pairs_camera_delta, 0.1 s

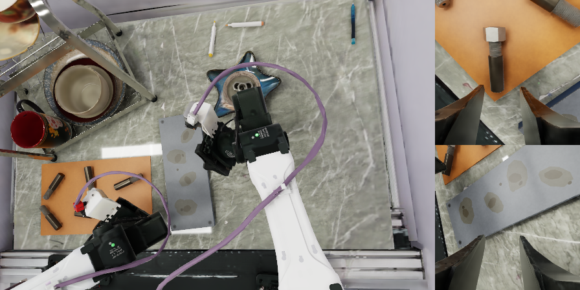R -23 28 602, -73 12 67, 30 -83 47, 45. L -222 201 670, -34 -14 93, 61 -78 10, 46. Camera 707, -14 -10 -98

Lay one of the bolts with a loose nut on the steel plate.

R: position x=-7 y=+6 z=-6 rotation rx=-1.3 ry=-2.4 rz=-1.2 grip=-1 | L: position x=-10 y=+3 z=+3 rotation rx=-1.2 ry=-2.3 rz=-0.6 grip=-1
